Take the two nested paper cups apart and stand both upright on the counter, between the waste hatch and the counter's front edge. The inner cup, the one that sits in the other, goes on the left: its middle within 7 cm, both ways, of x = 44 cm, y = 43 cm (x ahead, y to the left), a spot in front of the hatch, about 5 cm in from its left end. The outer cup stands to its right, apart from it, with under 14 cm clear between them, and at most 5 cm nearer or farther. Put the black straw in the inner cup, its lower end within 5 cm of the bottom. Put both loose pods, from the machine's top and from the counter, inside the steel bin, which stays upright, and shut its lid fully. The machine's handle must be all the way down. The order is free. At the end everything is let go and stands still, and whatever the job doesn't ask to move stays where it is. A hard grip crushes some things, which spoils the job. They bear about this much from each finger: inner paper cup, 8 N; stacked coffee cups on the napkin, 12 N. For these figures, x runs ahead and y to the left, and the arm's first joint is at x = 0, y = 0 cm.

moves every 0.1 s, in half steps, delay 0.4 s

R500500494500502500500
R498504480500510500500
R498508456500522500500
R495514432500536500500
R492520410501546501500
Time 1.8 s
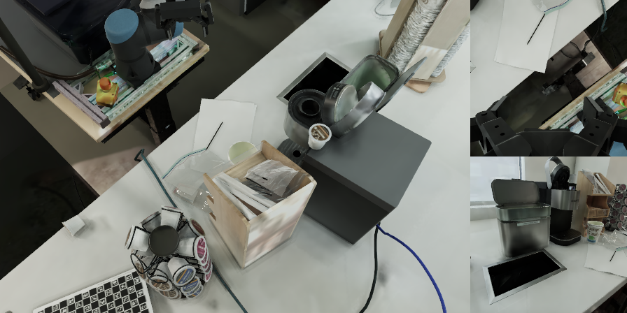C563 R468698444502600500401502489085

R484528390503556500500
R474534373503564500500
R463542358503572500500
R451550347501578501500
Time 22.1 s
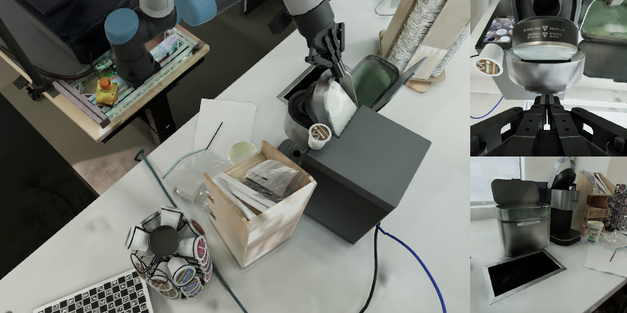C563 R556667389552577462558500581001

R480510513
R477516516
R484508512
R484508512
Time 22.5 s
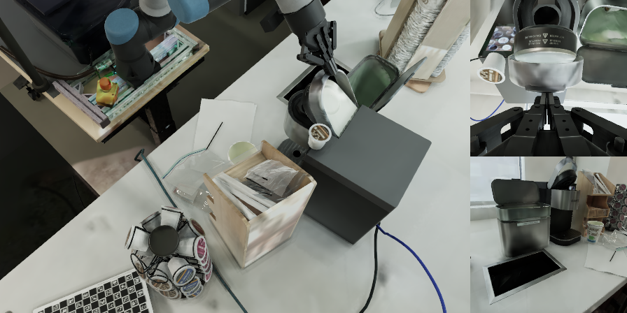C563 R552668392552577462558500581001

R482510513
R478516514
R478518514
R478518514
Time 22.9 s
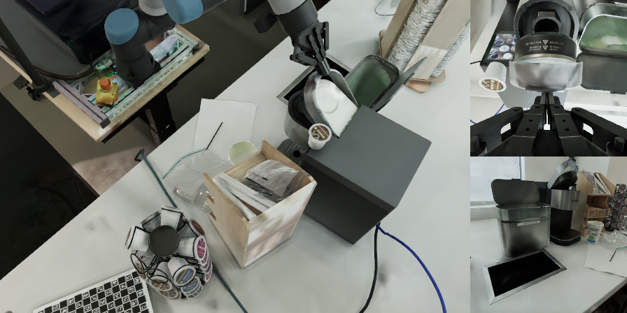C563 R549671394552577462558500581001

R481518515
R482520513
R482522513
R481522512
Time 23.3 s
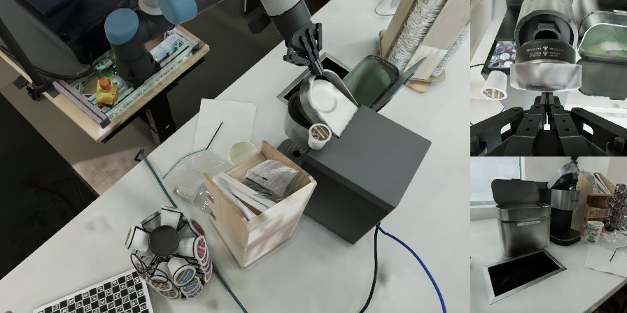C563 R546674396552577462558500581001

R482522510
R485524511
R485524511
R487524509
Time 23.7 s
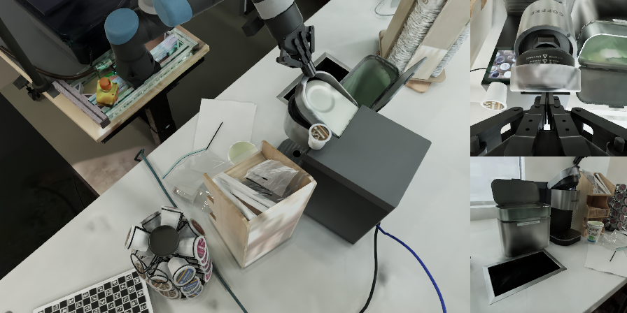C563 R543679398552577462558500581001

R487524509
R488526508
R488526508
R490528507
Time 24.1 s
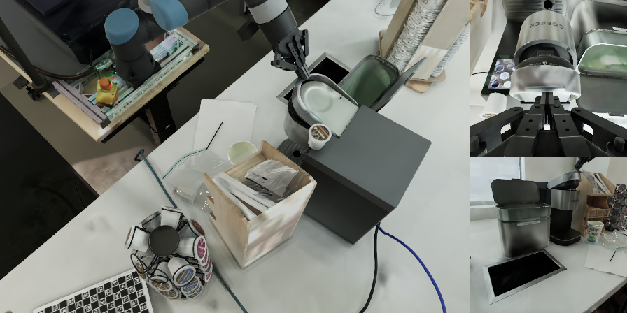C563 R541684400552577462558500581001

R491526505
R493524504
R493522504
R496514504
